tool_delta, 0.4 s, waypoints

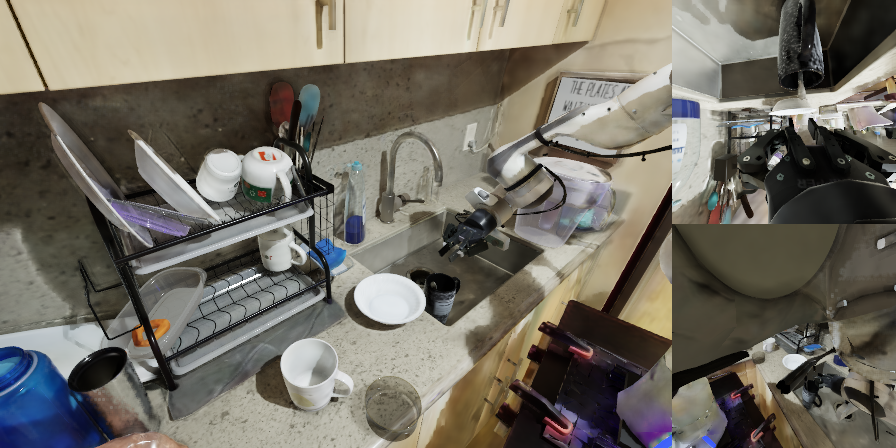R 303 548 736, -76 44 -48, 51 -6 -86, 31. Camera 790, -1 52 86, 100 2 0

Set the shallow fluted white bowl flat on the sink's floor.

R482512508532526544501
